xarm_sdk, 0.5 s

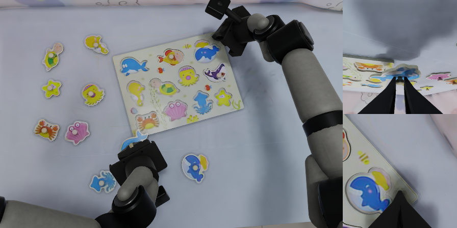R 579 -226 19, 26 44 -86, 87 -50 1, 0. L 294 3 53, 44 23 -87, -45 89 1, 11. Camera 292 -55 620, 14 -6 -99, -5 -100 6
right.set_servo_cartesian([579.3, -226.3, 18.9, 179.6, -30.5, 60.4])
right.set_gripper_position(0)
left.set_servo_cartesian([293.9, 2.5, 53.0, 179.6, 29.7, -153.6])
left.set_gripper_position(106)

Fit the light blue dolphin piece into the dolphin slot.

right.set_servo_cartesian([578.2, -225.9, 17.0, 179.8, -29.9, 60.0])
left.set_servo_cartesian([378.4, 6.6, 53.6, 180.0, 30.8, -172.7])
left.set_gripper_position(50)
